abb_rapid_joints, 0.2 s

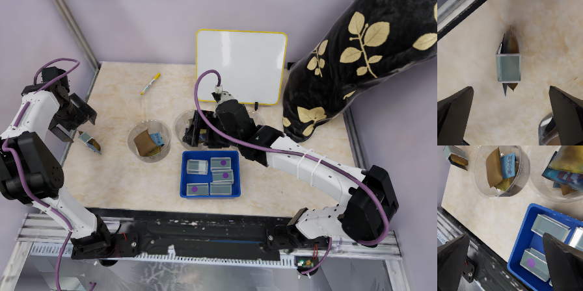R joints 44 77 58 -13 -3 42, 268 -1 214, 57 63 -53, 28 -75 -59, 84. L joints 13 103 86 -53 -15 -35, 373 415 125, 25 32 -91, 78 -63 -1, 87. Camera -123 -47 864, 49 -2 -87, -5 -100 0
T_ROB_R: MoveAbsJ [44.5,76.5,58.2,-13.1,-2.5,41.6], vmax, fine, tool0;
T_ROB_R: g_MoveTo 84.1;
T_ROB_L: MoveAbsJ [13.1,103.4,85.8,-53.0,-14.9,-35.4], vmax, fine, tool0;
T_ROB_L: g_MoveTo 86.7;

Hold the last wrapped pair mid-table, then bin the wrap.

T_ROB_R: MoveAbsJ [44.4,77.3,57.9,-11.4,-4.2,41.3], vmax, fine, tool0;
T_ROB_R: g_MoveTo 84.4;
T_ROB_L: MoveAbsJ [13.5,103.9,85.7,-52.5,-14.4,-34.7], vmax, fine, tool0;
T_ROB_L: g_MoveTo 87.4;
